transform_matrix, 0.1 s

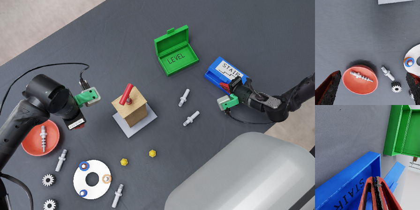R 316 -341 68, 79 5 -61, 61 1 79, 0. L 512 147 221, 10 3 -99, -99 14 -9, 80. Camera 222 61 919, 21 -17 -96, -63 -77 0
right matrix: -0.047 0.607 0.793 0.316 0.999 0.013 0.049 -0.341 0.019 0.795 -0.607 0.068; gripper: 0.000
left matrix: -0.141 -0.985 0.099 0.512 -0.989 0.144 0.028 0.147 -0.042 -0.094 -0.995 0.221; gripper: 0.080

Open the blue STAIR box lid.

right matrix: -0.039 0.666 0.745 0.328 0.999 0.026 0.029 -0.371 0.000 0.745 -0.667 0.105
left matrix: -0.455 -0.887 0.079 0.489 -0.890 0.457 0.007 0.093 -0.042 -0.067 -0.997 0.266
